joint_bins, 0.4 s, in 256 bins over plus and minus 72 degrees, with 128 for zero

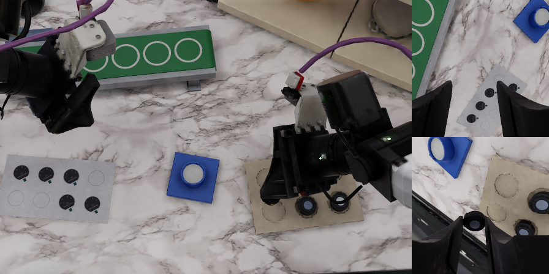R joints 26 88 51 -27 -28 15, 238 -90 78, 14 59 -80, 33 -79 -52, 30. L joints -5 94 74 -48 33 44, 341 202 138, 26 -57 -78, -85 -52 10, 55. Camera 23 18 853, 35 0 -94, 3 -100 1

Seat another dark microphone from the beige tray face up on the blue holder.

121 130 123 141 109 137 53 122 113 103 157 141 117 165
